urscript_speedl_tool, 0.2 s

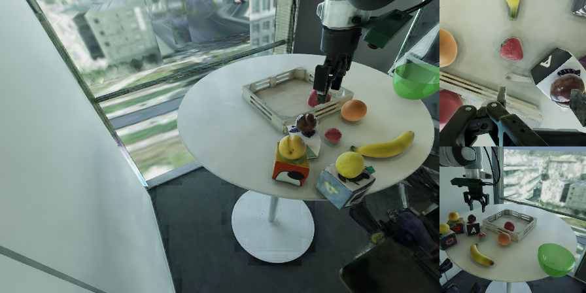R 251 324 493, 4 100 -4, -72 0 -70, 72. Camera 496, -8 70 71, 99 12 0

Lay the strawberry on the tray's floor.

speedl(in_tool([0.036, -0.071, 0.151, 0.00, -0.14, -0.06]), a=5)
rq_move(45)
